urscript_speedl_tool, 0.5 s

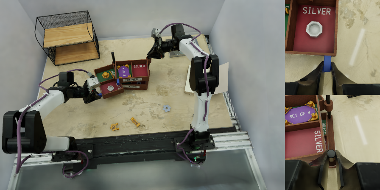R 31 741 645, -94 33 7, 8 1 100, 14. L -242 814 425, 73 58 35, 43 -1 -90, 13. Camera 902, -1 88 47, 100 1 0

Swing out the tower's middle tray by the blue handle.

speedl(in_tool([-0.004, -0.002, -0.005, -0.02, 0.00, 0.00]), a=5) # right
rq_move(255) # right
speedl(in_tool([-0.022, -0.068, -0.036, -0.24, -0.01, 0.17]), a=5) # left
rq_move(255) # left
